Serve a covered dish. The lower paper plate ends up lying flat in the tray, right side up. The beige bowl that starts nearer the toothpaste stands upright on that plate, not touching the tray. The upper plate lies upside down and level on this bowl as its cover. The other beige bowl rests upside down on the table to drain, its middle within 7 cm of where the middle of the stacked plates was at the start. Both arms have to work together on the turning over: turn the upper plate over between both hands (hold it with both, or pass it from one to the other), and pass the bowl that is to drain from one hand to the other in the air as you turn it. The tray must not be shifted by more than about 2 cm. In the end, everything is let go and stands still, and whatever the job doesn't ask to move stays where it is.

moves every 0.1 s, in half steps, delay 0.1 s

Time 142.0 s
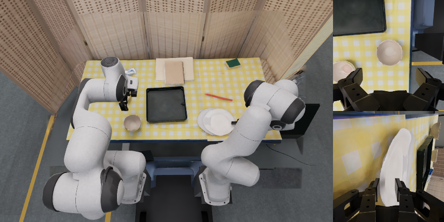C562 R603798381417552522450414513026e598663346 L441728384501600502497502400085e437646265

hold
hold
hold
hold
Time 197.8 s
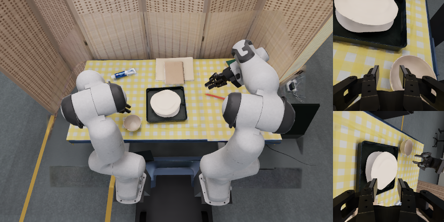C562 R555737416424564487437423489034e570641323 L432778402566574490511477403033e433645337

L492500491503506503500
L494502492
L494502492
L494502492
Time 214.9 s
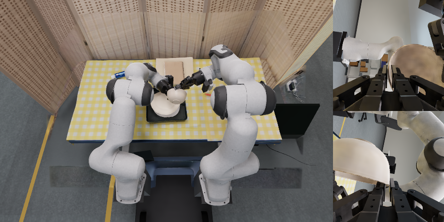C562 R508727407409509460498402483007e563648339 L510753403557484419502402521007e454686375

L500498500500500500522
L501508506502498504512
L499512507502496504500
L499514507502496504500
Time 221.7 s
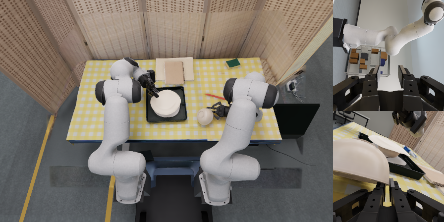C562 R562795408405516526517459590007e584675364 L480748411557484419502402521030e440688377

hold
hold
R500502500500500497523
R500502500500500497523
R500502500500500497523
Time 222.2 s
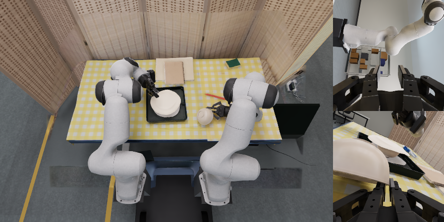C562 R562795409405517526517459589011e584675364 L480748411557484419502402521030e440689377

R500498497500500500515
R504498495501498496507
R509502495501498493500
R518508491501498483500
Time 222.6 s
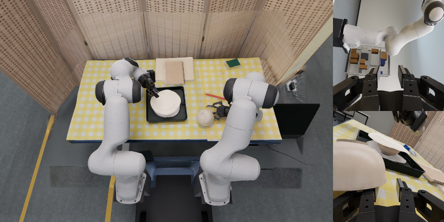C562 R563796409405518526517458589030e584675364 L480748411557484419502402521030e440689377

R527510489500496474500
R533510486500494469500
R535506482501494467500
R536498478500494466500
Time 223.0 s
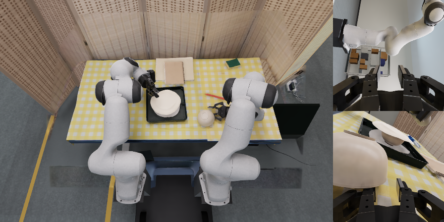C562 R567801409408529526511456589030e583674364 L480748411557484419502402521030e440689377

R537492474498494465500
R547494471493496461500
R555494468492496460500
R562496466489498460500
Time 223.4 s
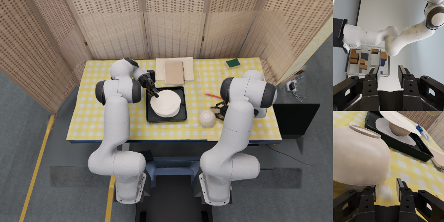C562 R571801408413542524503454589030e579669361 L480748411557484419502402521030e440689377

R565496465488500461500
R572496463487502469500
R577496463488502477500
R580488463490502487500
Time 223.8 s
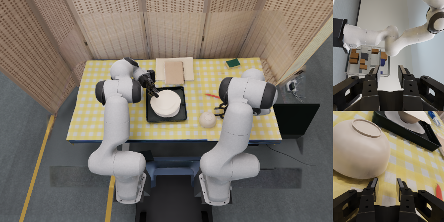C562 R579801406420556522494456590030e576664357 L480748411557484419502402521030e440689377

R580482463491502495500
R571452468496502507500
R560424474499500520500
R548396480503500528500
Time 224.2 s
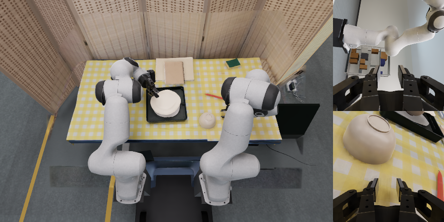C562 R590800402423560522493458590030e579663356 L480748411557484419502402521030e440689377

R542378483503500534500
R531388487501500530500
R523404488501500524500e533474460
R510434488497500516500e521480468
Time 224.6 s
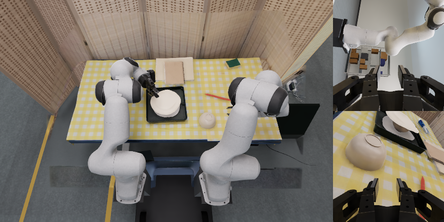C562 R597787400416548525499454589030e584662352 L480748411557484420502402521030e440689377

R502456488495498512500
R495470491494498508500
R492476491494498508500
R494478492494498508500
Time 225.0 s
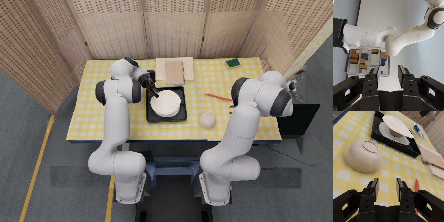C562 R598783400415545525501453588030e586660350 L480748411557484420502402521030e440689377

R495478491495498506500
R499480492496500505500
R501482496
R501488498
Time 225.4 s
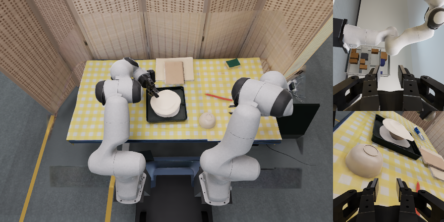C562 R597781399413544523501455589030e586660350 L480748411557484420502402521030e440689377

R498494499
hold
R497504497
R497506497
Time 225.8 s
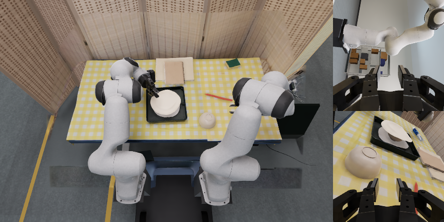C562 R598780399413544524502455589030e587659349 L480748411557484420502402521030e440689377

R497506497
R498506496
R500504497
R500504500
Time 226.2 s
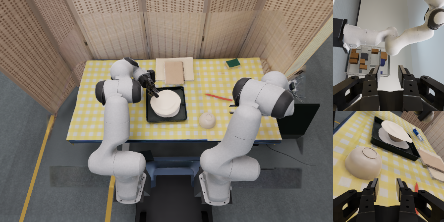C562 R597780399413543524502455589030e587659349 L480748411557484420502402521030e440689377

hold
hold
hold
hold
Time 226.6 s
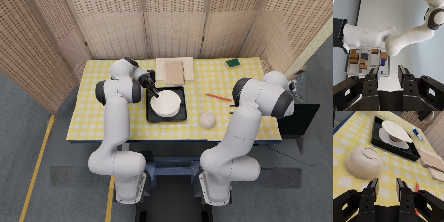C562 R597780399413543524502455589030e587659349 L480748411557484420502402521030e440689377

hold
hold
hold
hold
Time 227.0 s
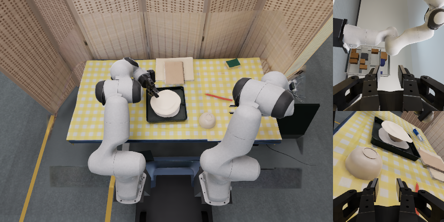C562 R597780399413543524502455589030e587659349 L480748411557484420502402521030e440689377

hold
hold
hold
hold
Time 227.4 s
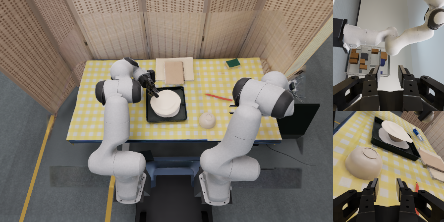C562 R597780399413543524502455589030e587659349 L480748411557484420502402521030e440689377

done
